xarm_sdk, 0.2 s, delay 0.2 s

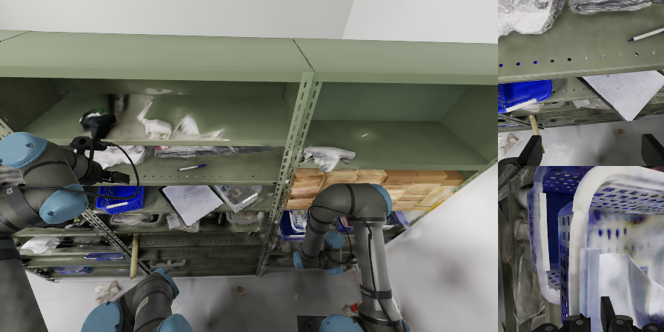R 540 -454 234, 60 5 -80, 79 7 60, 13. L 373 406 811, 49 -1 -87, -1 -100 0, 88. Camera -61 -56 1361, 70 0 -72, 4 -100 3
right.set_servo_cartesian([539.8, -453.9, 234.2, 142.9, 0.1, 94.8])
right.set_gripper_position(128)
left.set_servo_cartesian([373.2, 406.0, 810.9, 179.8, -29.3, -0.5])
left.set_gripper_position(850)

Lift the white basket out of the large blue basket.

right.set_servo_cartesian([542.2, -476.3, 234.8, 142.9, 0.1, 94.2])
right.set_gripper_position(1)
